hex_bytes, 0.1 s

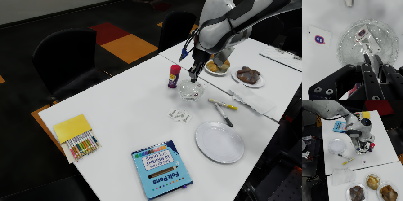R 233 507 650, 0 100 0, -60 0 -80, 14. Camera 618, 5 71 70, 100 -7 0

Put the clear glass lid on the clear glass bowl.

8008008007FE7F8801F59
